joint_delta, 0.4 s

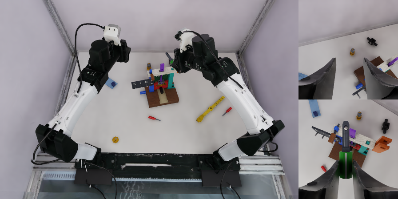R joints 32 86 102 -45 -4 -1, 343 -72 374, 69 53 -49, 60 -80 -1, 20. L joints -21 79 79 -9 -1 -4, 419 153 385, 93 -32 -15, -32 -95 7, 42. Camera -185 27 990, 49 1 -87, 1 -100 -1

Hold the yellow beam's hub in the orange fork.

R442372422522475502480 L416571569511440482501
